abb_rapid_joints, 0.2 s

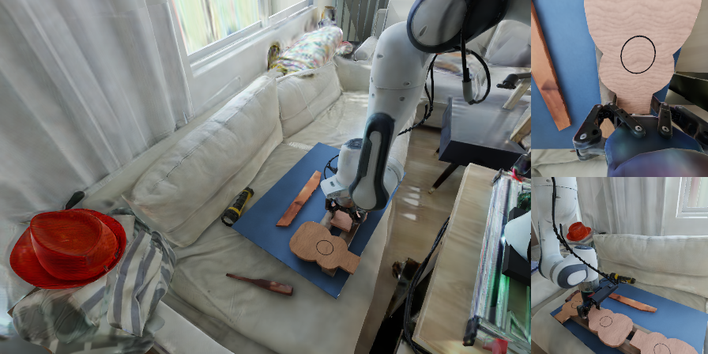R joints -7 65 1 -123 -5 186 -95, 420 -29 97, -4 2 -100, -100 -4 4, 72. Camera 261 548 856, 49 -54 -68, -78 -62 -7
MoveAbsJ [-6.8,65.4,0.8,-123.1,-4.8,185.7,-94.9], vmax, fine, tool0;
g_MoveTo 72.4;

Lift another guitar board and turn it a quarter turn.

MoveAbsJ [-5.7,67.8,-0.2,-120.9,-4.9,188.0,-95.1], vmax, fine, tool0;
g_MoveTo 32.0;
